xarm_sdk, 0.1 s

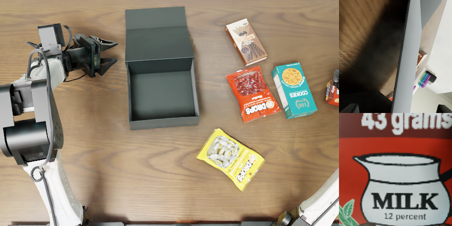R 382 -518 18, -2 8 -100, 94 -33 -5, 89. L 508 195 75, 46 -76 -45, 58 -13 81, 48. Camera 34 47 903, 33 -2 -95, -1 -100 2
right.set_servo_cartesian([381.6, -517.6, 18.4, -177.3, -3.8, 70.5])
right.set_gripper_position(843)
left.set_servo_cartesian([507.7, 194.5, 75.2, 119.4, 22.2, 43.2])
left.set_gripper_position(458)

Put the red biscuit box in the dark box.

right.set_servo_cartesian([385.4, -516.1, 22.8, -179.2, -4.0, 70.6])
right.set_gripper_position(850)
left.set_gripper_position(469)
